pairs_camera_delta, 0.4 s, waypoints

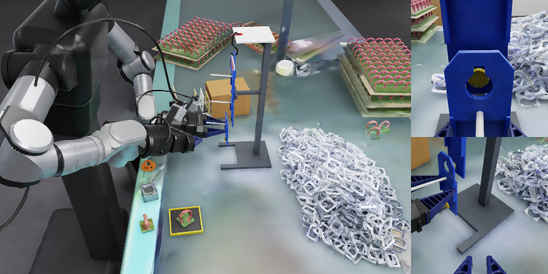R -22 6 1131, 64 -10 76, 75 32 -58, 13. L 67 -37 1331, 100 3 5, 2 64 -77, 44. Camera 962, -1 -78 -63

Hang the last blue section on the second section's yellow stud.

R: position x=+0 y=+0 z=+0 grip=+1 | L: position x=+2 y=+1 z=+3 rotation rx=-0.5 ry=-1.3 rz=-0.2 grip=-13
